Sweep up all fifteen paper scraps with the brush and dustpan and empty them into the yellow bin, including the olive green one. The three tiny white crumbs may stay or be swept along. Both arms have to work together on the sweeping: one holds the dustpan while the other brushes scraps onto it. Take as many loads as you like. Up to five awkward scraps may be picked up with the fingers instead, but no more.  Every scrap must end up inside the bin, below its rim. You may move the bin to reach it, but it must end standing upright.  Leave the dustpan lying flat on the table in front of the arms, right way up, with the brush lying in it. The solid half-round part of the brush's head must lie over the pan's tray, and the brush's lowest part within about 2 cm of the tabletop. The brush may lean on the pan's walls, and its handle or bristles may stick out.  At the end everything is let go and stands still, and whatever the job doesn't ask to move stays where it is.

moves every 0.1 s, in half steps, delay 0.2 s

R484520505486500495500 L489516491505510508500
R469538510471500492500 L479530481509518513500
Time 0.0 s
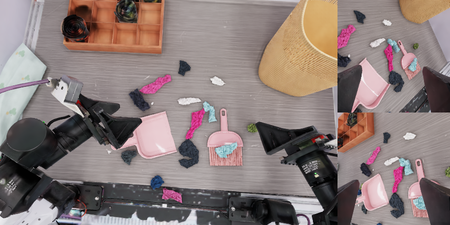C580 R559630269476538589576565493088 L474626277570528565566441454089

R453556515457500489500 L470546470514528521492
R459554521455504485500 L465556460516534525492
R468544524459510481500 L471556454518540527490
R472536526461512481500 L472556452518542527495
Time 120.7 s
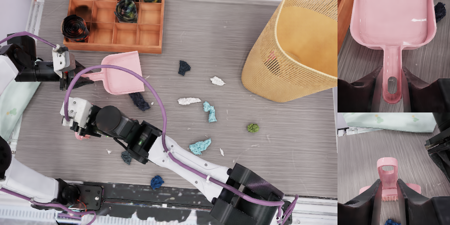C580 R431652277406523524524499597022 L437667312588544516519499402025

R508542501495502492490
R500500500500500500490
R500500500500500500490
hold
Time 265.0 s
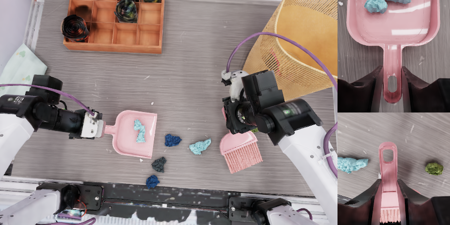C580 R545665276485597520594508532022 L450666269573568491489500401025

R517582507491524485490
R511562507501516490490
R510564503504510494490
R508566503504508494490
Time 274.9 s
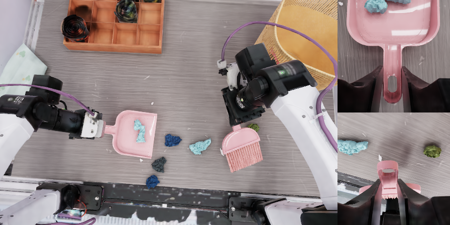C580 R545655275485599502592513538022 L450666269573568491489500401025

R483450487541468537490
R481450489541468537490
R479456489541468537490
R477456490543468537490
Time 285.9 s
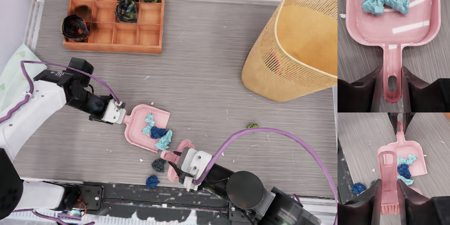C580 R499635249416536540542499591022 L459678280567571477469499405025

R504492500500508506490 L502498504
R500492504500508506490
R496492504500506506490
R496490504500506506490
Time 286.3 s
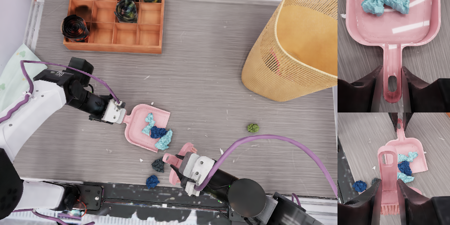C580 R501635248417537541544499590022 L459678281567571477469499405025

R494490502501504508490
R494488502501504508490
R494488502502502506490
R494486502502502506490
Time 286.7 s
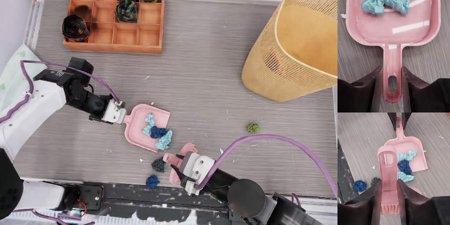C580 R501636248417537542545500589022 L459678281567571478469499405025

R496486502504500506490
R496488502
R498492502
hold
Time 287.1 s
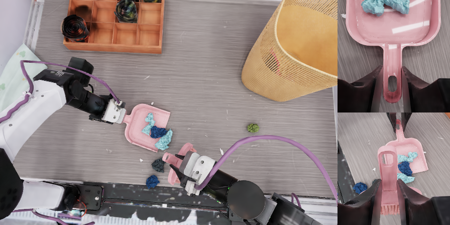C580 R500634248417535543546500589022 L459678281567571478469499405025

hold
R502504500
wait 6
R502504500
R506508522505494510490
R511512543512488521490
R514512559516482533490
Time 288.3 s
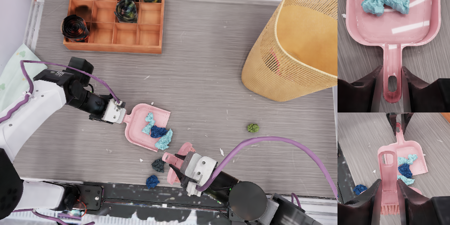C580 R500634249416534543545500589022 L459678281567571478469499405025

R504496552523476538490
R486470527525472536490
R479460518527470534490 L502498500502500502490
R479456512524472530490 L502498500502500504490
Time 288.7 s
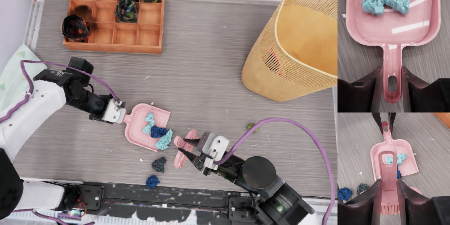C580 R506642260413523544546503589022 L459678281567571478469499405025

R487466517522476526490 L500496500502500506490
R493476513518482521490 L498496498503500508490
R492476507515484519490 L498496498503500508490
R492478505513486517490 L496498500503500508490
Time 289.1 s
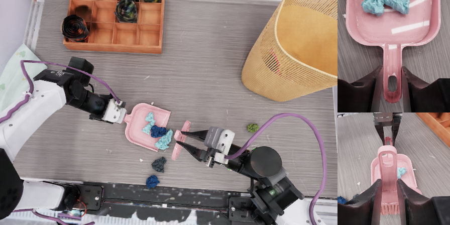C580 R505640264408510537538500593022 L459678281567571478469500405025

R495480508509488517490 L494500500503500508490
R497486512507490516490 L494502500503498508490
R499488510507490516490 L494502500502498506490
R498488504505490512490 L496502500
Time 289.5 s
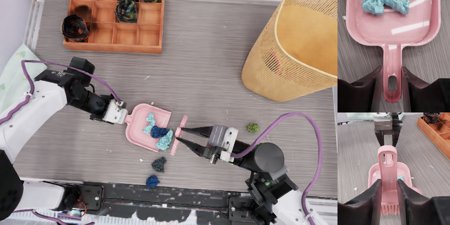C580 R504639266406503534534498594022 L459678281566572478469500405025

R498486498505492510490 L496504498
R496486494502494506490 L494506496
R496490494 L496506496
R498496496 L496506496
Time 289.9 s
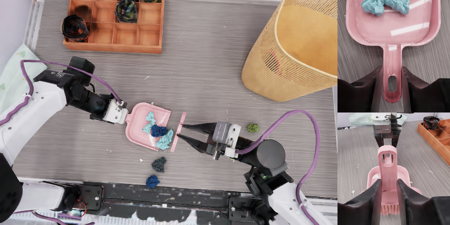C580 R504638267405497531531496595022 L459677282566572480469501405025

L496506496
L496506496
L496506496
L496506496
